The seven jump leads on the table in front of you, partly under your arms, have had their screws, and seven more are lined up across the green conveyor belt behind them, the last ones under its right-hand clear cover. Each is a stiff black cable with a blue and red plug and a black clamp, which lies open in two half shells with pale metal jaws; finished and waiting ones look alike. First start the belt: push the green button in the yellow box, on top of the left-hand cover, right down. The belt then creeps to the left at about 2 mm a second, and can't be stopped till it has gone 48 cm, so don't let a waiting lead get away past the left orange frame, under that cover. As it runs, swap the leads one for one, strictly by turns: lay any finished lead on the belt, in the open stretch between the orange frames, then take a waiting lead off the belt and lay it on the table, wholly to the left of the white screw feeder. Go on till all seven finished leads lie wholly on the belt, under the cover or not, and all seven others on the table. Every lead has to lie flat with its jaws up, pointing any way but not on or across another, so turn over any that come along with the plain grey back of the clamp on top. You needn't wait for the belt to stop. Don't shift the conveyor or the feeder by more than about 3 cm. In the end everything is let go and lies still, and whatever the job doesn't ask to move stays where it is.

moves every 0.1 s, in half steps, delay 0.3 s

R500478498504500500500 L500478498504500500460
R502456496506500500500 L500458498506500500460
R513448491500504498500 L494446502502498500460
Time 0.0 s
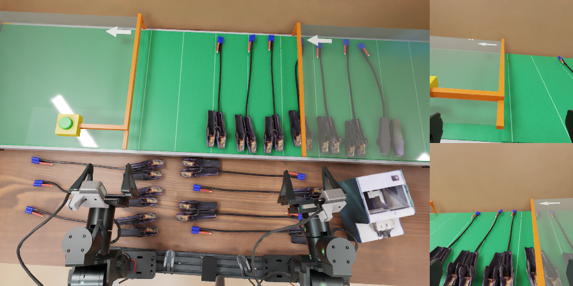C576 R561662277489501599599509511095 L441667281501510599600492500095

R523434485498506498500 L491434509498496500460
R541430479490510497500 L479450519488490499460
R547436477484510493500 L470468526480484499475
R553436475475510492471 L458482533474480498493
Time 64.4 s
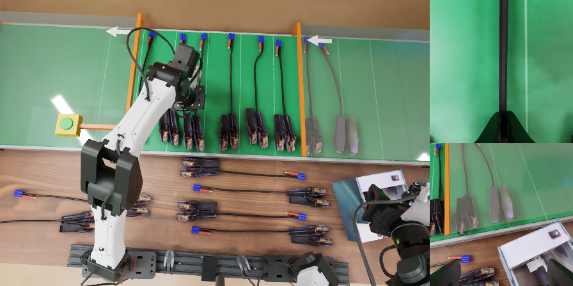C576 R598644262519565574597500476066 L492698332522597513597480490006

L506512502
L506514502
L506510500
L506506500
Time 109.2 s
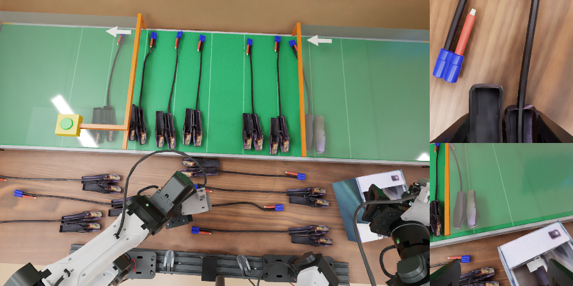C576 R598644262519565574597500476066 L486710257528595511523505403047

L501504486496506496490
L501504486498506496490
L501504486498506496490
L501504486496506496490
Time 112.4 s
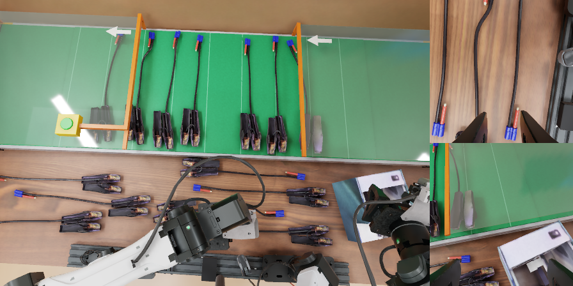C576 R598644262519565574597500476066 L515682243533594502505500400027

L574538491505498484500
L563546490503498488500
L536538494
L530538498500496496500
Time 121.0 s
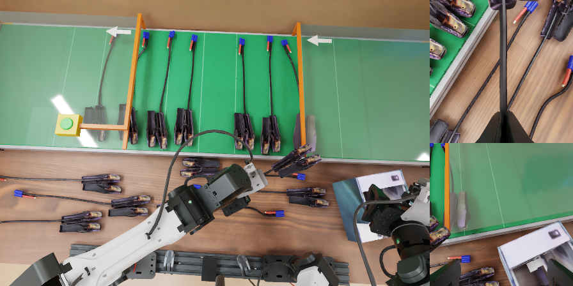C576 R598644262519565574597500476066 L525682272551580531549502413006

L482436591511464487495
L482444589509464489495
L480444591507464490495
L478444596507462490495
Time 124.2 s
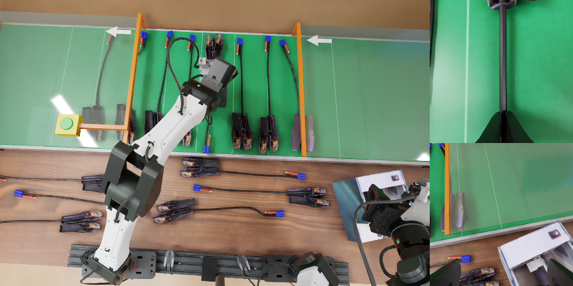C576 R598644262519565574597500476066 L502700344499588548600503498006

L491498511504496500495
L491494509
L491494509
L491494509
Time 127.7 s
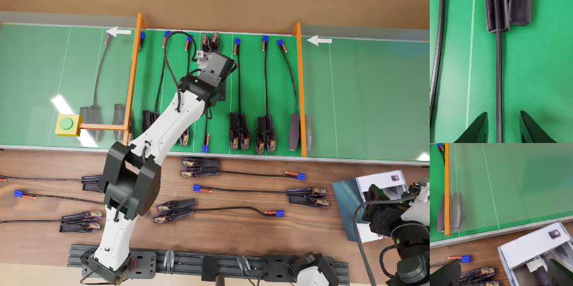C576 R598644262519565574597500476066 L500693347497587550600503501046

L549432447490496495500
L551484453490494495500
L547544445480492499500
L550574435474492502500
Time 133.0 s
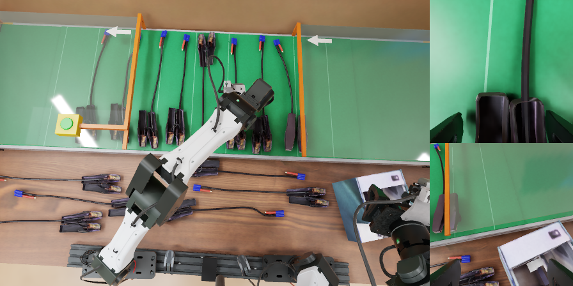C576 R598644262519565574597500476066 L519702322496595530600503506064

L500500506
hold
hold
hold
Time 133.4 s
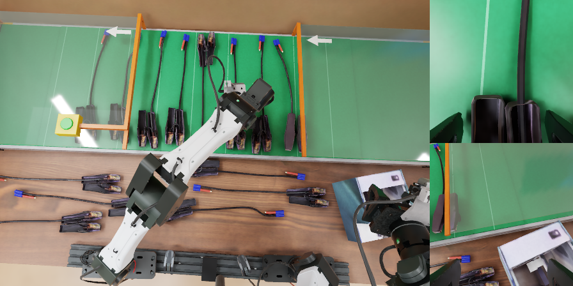C576 R598644262519565574597500476066 L520701323496595531600502506064

hold
hold
L500498502500500500466
L498498500500500500466
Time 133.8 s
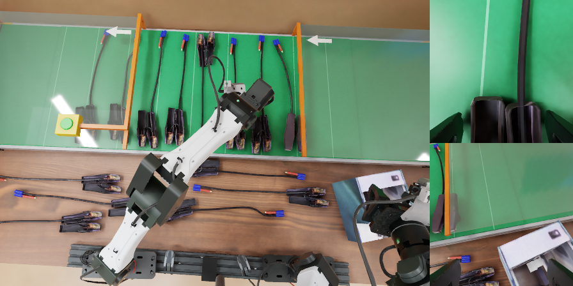C576 R598644262519565574597500476066 L520702323496595531600502506064

L500492504500500498481
L502486506502500498481
L507476510504500496481
L511466511506500494490
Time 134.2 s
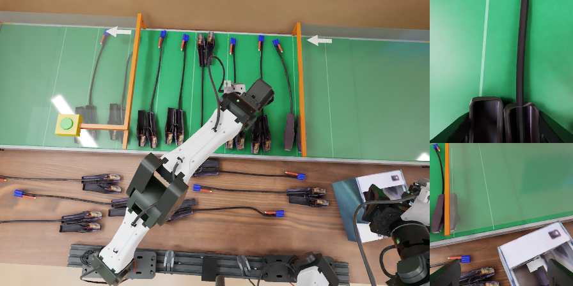C576 R598644262519565574597500476066 L520702323495595531600503507050

L511438511506500494490
L509412509506500494490
L505404488506510494490
L500408466506518494490
L496422434504534496490
L499418420506546494490
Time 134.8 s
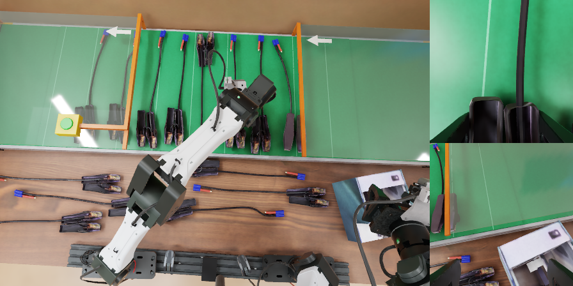C576 R598644262519565574597500476066 L520695323496595532600502507050

L505416416507554492490
L505420414505556492490
L504434440504542494490
L504432442504542494490
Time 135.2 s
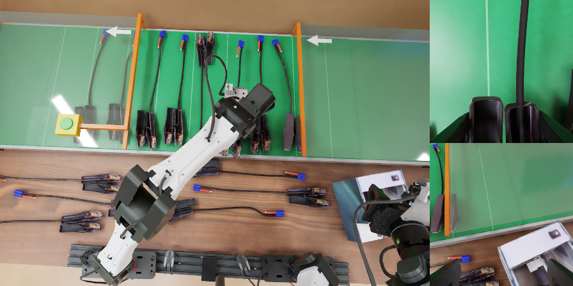C576 R598644262519565574597500476066 L518691312499595531599504490050

L502428436504544494490
L502432442503538492490
L506422437503542490490
L501422428501544492490
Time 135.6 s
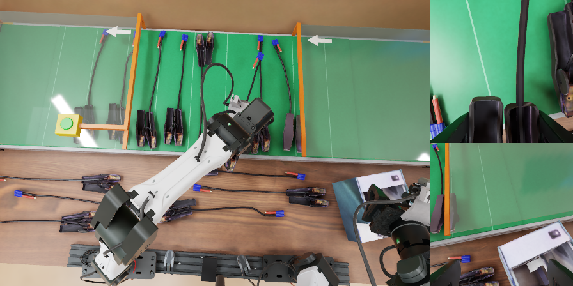C576 R598644262519565574597500476066 L517686302504595530595505470050

L500434436502538494490
L501438428502544494490
L497446420500548494490
L494454406498554496490
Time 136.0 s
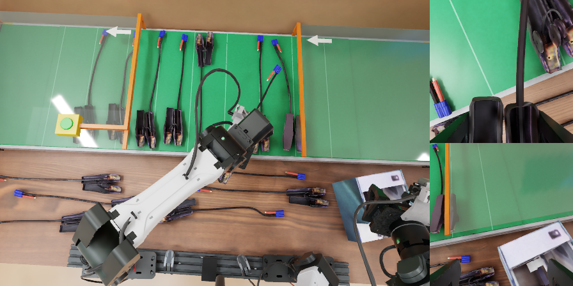C576 R598644262519565574597500476066 L518679293511595529588504453050

L498458402500558494490
L498470400500558494490
L496480400499558492490
L498490404499558492490
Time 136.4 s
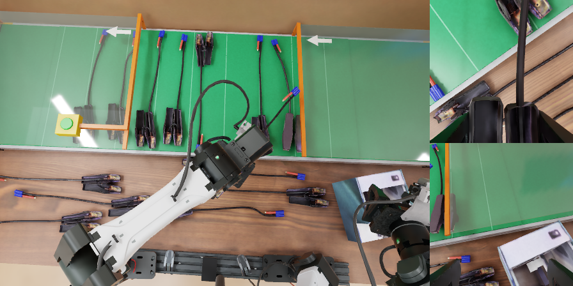C576 R598644262519565574597500476066 L517676281515596525576505435050

L500496406499558490490
L502490432499544490490
L502498434499542490490
L502506432501544488490
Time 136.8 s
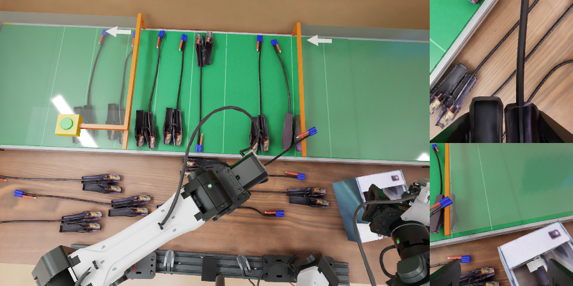C576 R598644262519565574597500476066 L516678266520596519556505417050

L500504434499538490490
L500514436497538490490
L504524440499536488490
L500534434497538490490
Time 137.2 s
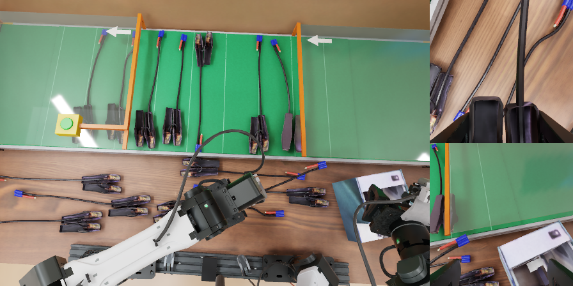C576 R598644262519565574597500476066 L515683256523596514539505408050

L498542438498536492490
L501546448497532490490
L501548452498530492490
L500530462496522492490
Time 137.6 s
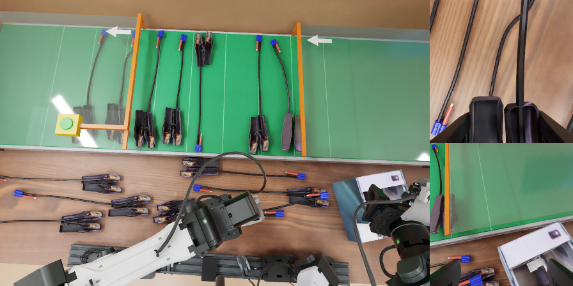C576 R598644262519565574597500476066 L515692248526596511524504403050

L500528470496518494490
L503532478496514494490
L503538478496512496490
L499534478494510498490
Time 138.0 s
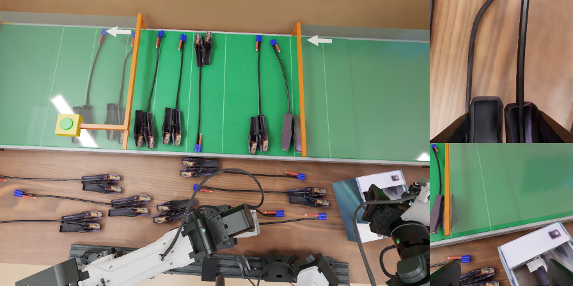C576 R598644262519565574597500476066 L515700244529595509515505401050

L499524482494510498490
L503518486496508496490
L505514486496508494490
L501514486496508496490
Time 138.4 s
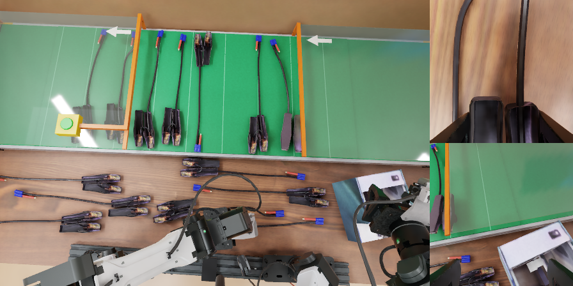C576 R598644262519565574597500476066 L515707243528596508513505401050

L501510486494508496490
L503510486494508496490
L503510488496508496490
L501506486496506496490
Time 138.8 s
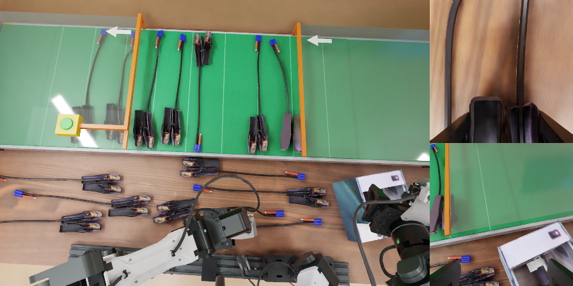C576 R598644262519565574597500476066 L515710243529595508512505401050

L497502486496506498490
L497500486494506498490
L499500486494506498490
L497500486494506498490
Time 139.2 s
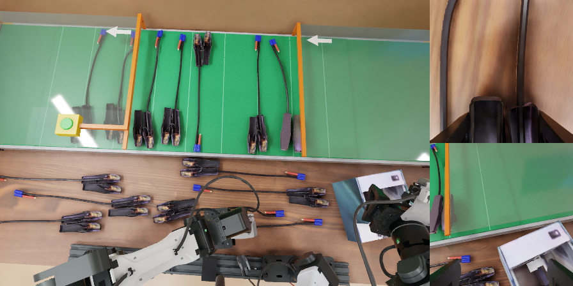C576 R598644262519565574597500476066 L515711243530595508512505401050

L497500486494506498490
L499500488496506498490
L501498492498506498490
L502496496
L502496498
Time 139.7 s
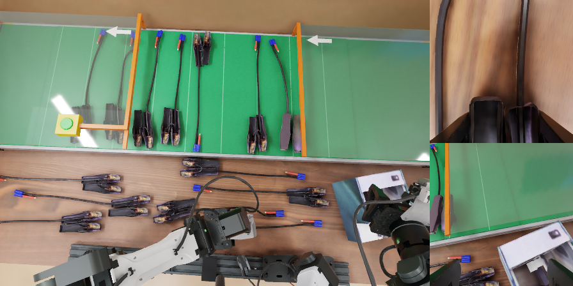C576 R598644262519565574597500476066 L515712242530595506511503401049

L502496498
L502494498
L502496500
L502496500
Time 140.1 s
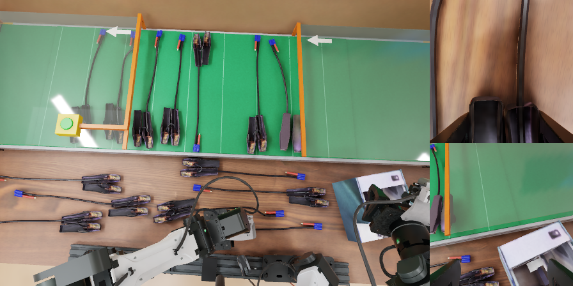C576 R598644262519565574597500476066 L515712241530595505510503400049

L502496500
L502496500
L502496502
L502496502
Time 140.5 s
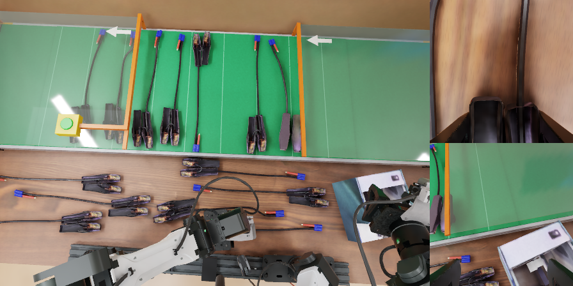C576 R598644262519565574597500476066 L515712241530595505508502400049

L502496502
L502496504
L502496504
L500498502
hold
R500488500502500498500 L506490506502498496516
R500476500502498494500 L512482507502498494516
R496482502500490494500 L519468509503498492512
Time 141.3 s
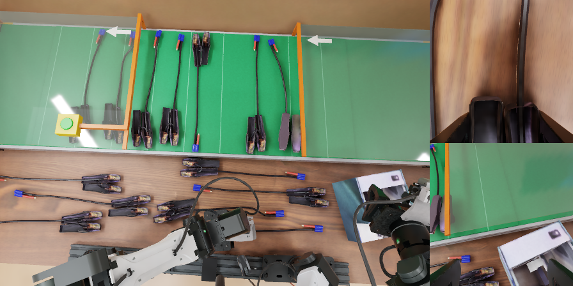C576 R598644262519565574597500476066 L515711241531595505508502400049

R494488502498484494500 L525458510503498490500
R486508503494474496500 L521442511503498492500
R484518503492468497500 L519430509501498492500
R480520503490462495500 L489434509502490494500
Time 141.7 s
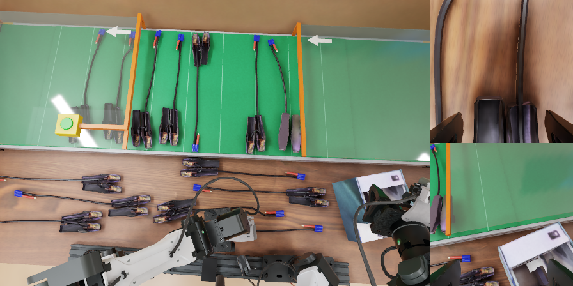C576 R597643262517566574598499478066 L516708241533594506508503400064

R478518505490456493500 L463444510500482496500
R484508505493464490500 L463464510498482498500
R482500507497462488500 L445484519498472498500
R478498505495460490500 L425502523498464498500
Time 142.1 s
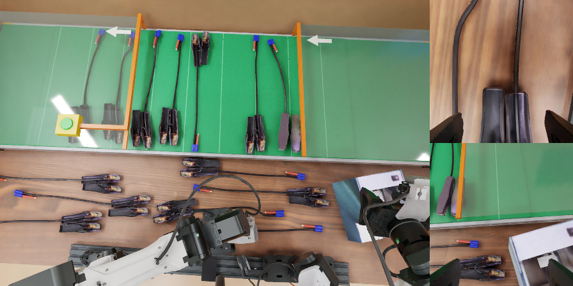C576 R594650262502573569600504494066 L514698241536593507510504401064

R482498507496466492500 L427506521498468500500
R482500507495464490500 L429494524500466498500
R478500505495462490500 L426490527502462498500
R482500505495464490500 L429490524502464498500
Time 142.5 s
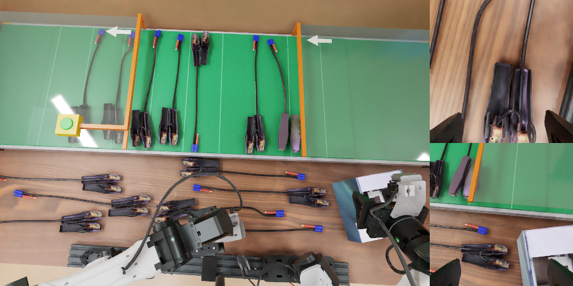C576 R592653262491577564599503510066 L506693242540591512523502403064

R484500505495464490500 L434480528504464498500
R484502503493464488500 L430474530504462498500
R484502503493466488500 L434472530504464498500
R486506501493466488500 L436466532506464496500
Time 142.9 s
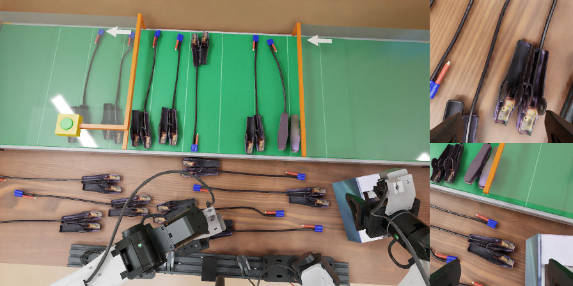C576 R588654263481579558596504527066 L495689245542589519539501408064

R488508501493466488500 L432466530504464498500
R488510501493466488500 L434458532506466496500
R486514501493466486500 L436452532508464494500
R486518501493464486500 L436446532510466493500
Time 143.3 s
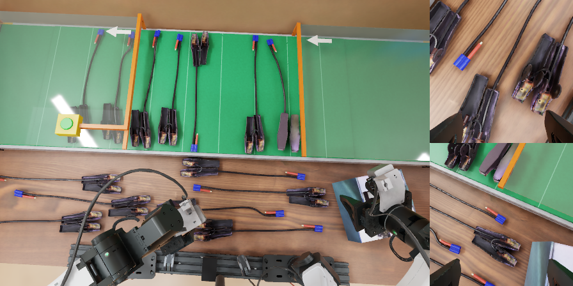C576 R585657264473582550590503543066 L484683248541587528555501416064

R486520501493466486500 L440448530510468495500
R486530499491466489500 L438450530510470495500
R484538497489464489500 L434450528510472495500
R484542495489468491500 L439456522508476496500
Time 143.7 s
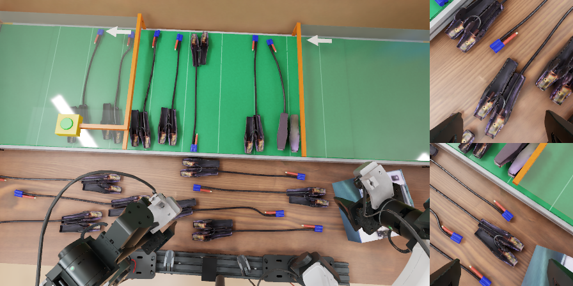C576 R582659264469585542582501558066 L472677252538583540571502430064

R484552495489466489500 L443452520510480495500
R484560493489464489500 L439454518510480497500
R484556493489468491500 L447456517510482497500
R483558491489466491500 L447456517512484497500
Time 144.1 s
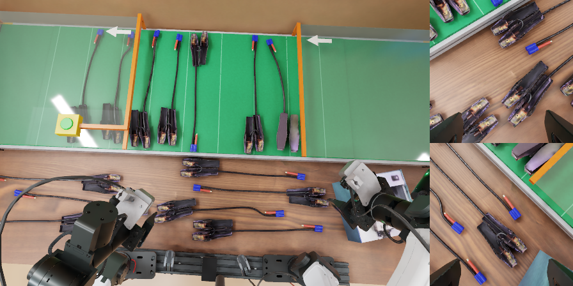C576 R579664265467588534571499571066 L460671256530581550584502446064

R482562493489464489500 L441454520512482497500
R483556491489468489500 L449458517512486497500
R483556489489468489500 L449458519512488497500
R483558491491466487500 L445460521510486497500
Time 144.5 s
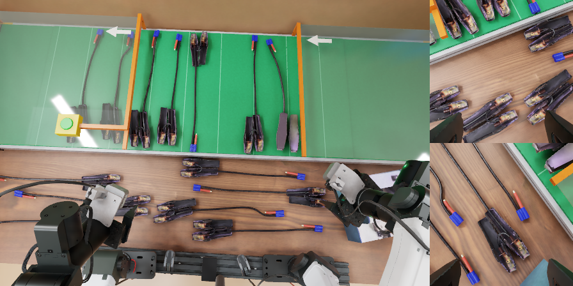C576 R576673265467591525557498582066 L448666259520578559594502465064

R483552491489468489500 L451462521508488498500
R483550489489466489500 L449460521510486497500
R483550489491464487500 L439458524512480497500
R485546489491468489500 L445462521510482497500
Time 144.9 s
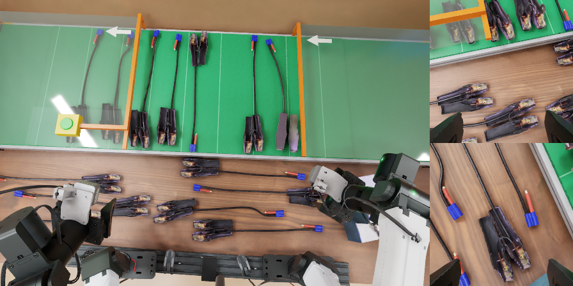C576 R573680266469594516542498591066 L438661261512575566598503480064

R487544487491468489500 L441458524512482499500
R487542489493468486500 L434454526514478501500
R485540489493468486500 L436454526514478501500
R487542489493472488500 L445460521512480499500
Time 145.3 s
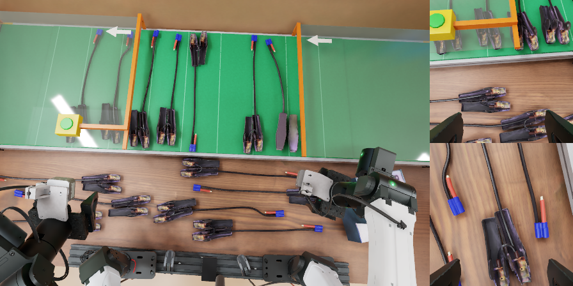C576 R570686266472596510527498596066 L429656263503572570600502494064

R491544489493476490500 L451464519510480497500
R493542486493478490500 L455466517508482498500
R495532486494484492500 L465472512506486498500
R499530486494488494500 L471476510506488498500
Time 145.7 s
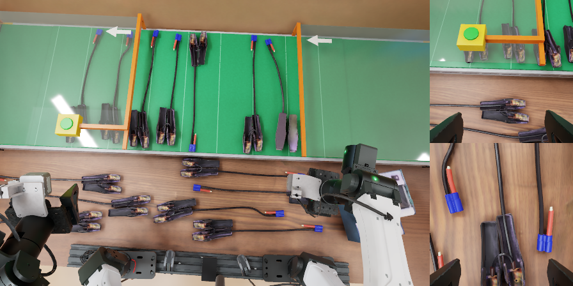C576 R567692266476597506513497599066 L420651266493567574600504505064

R499530488494492496500 L473478510504488498500
R499532486494494496500 L473478510504490498500
R497530486494494498500 L473480510504490500500
R499526486494494498500 L472482508504490500500
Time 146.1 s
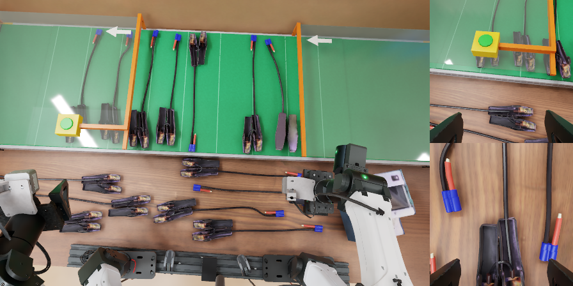C576 R567696266479598504507498600066 L416648267490565575599503511064

R499526488494494498500 L476480507502490500500
R499526488496496498500 L476478505502490500500
R499522488496496498500 L478480505502492500500
R497516486494496498500 L480484505500494500500
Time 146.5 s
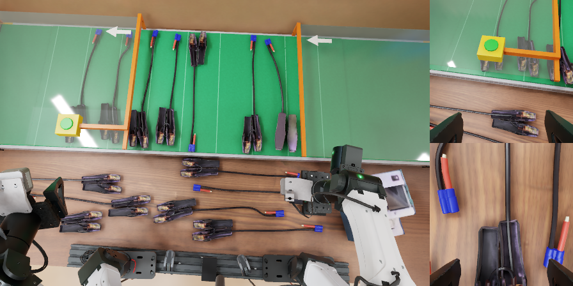C576 R567699266479598503506498600066 L415647268488564576599503514064

R499512488494496498500 L480488505
R499510488494496498500 L482488505
R499510488 L482490503
R499508488 L484490503
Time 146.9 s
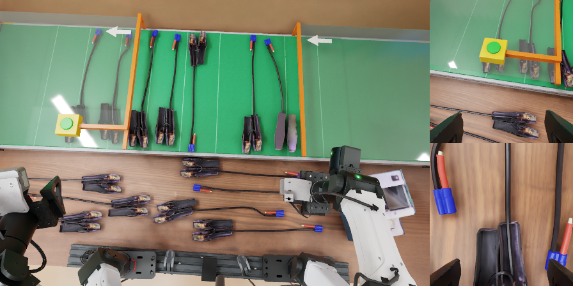C576 R567700266479598503506498600066 L414646268487563576599502515064

R499508490 L486494503
R499506492 L492496501
R500504496 L494496500
L496498500
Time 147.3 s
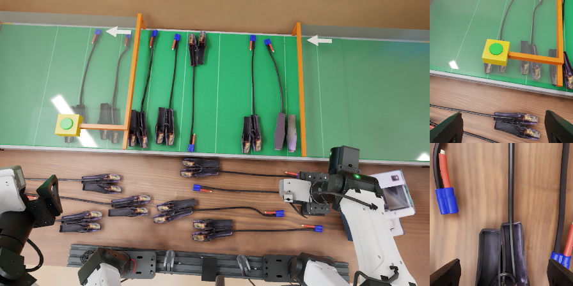C576 R567701265479598502505499600066 L413645269486564576599502516064

hold
hold
hold
hold
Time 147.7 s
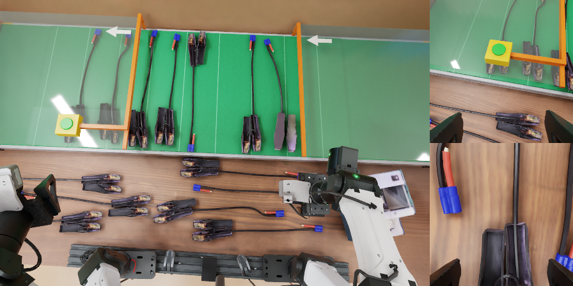C576 R567701265480598501504500600066 L412645269485564576598503517064

R500516500
R500528500
R498526498
R498522498
R500520502
R500522500
R500518500
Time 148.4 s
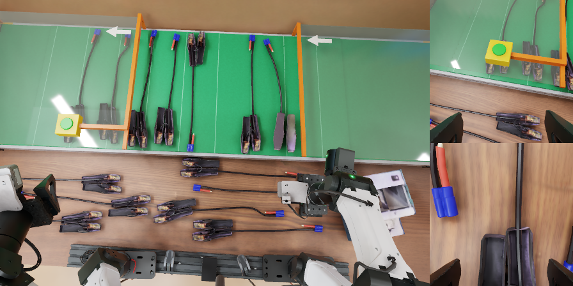C576 R566705264480598500504500600066 L412645269485564576598503517064

R500516500
R500516502
R500514500
R500510500
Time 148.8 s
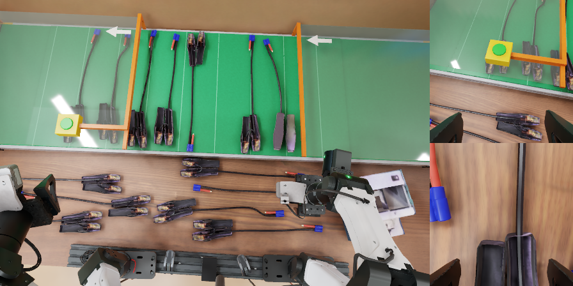C576 R566709265480598500504501600066 L412645269485564576598503517064

R500508500
R500504502
hold
hold
